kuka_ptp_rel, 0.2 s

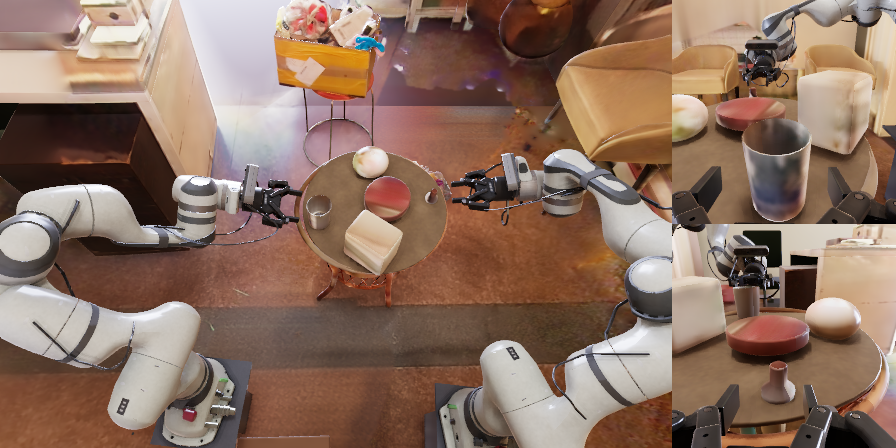R joints 115 -50 -120 -106 32 112 -120, 599 -301 602, -2 96 -27, 100 2 0, 58. L joints -100 -50 98 -140 -49 139 130, 484 160 611, 6 -98 -19, -100 -6 0, 88. Camera -121 15 1568, 50 3 -86, 10 -99 2

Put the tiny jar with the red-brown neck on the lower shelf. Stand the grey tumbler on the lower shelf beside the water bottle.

R: PTP_REL {A1 0.97, A2 -0.04, A3 0.14, A4 -0.88, A5 0.63, A6 1.77, A7 -0.35}
R: GRIP(58.2)
L: PTP_REL {A1 -2.69, A2 -0.69, A3 0.44, A4 0.55, A5 -1.26, A6 2.01, A7 0.76}
L: GRIP(87.9)
